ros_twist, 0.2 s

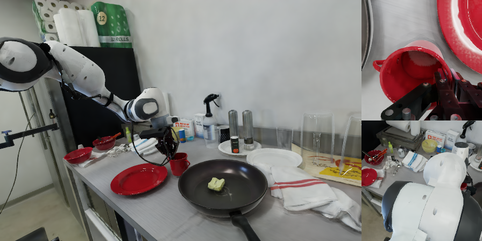R 686 2 67, 3 -12 -99, -29 95 -13, 8. Camera 199 -615 426, 67 71 -22, 70 -70 -14

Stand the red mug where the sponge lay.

twist: {linear: {x: 0.000, y: -0.001, z: 0.002}, angular: {x: 0.00, y: 0.01, z: 0.01}}
gripper: {position: 0.000}
